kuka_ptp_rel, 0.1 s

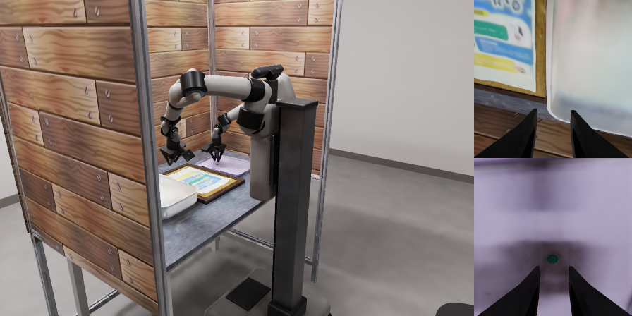R joints -66 39 -82 -79 5 27 -55, 520 -208 37, 1 0 -100, 100 5 1, 25. L joints -103 64 -113 -107 -46 -26 -21, 406 213 174, 34 -16 -93, -7 98 -19, 29. Torso joints 579. Base. Camera -768 1194 739, 59 -73 -34, -78 -63 0

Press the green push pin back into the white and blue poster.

R: PTP_REL {A1 0.28, A2 -0.16, A3 0.00, A4 0.28, A5 -0.13, A6 0.00, A7 0.12}
R: GRIP(26.1)
L: GRIP(30.2)
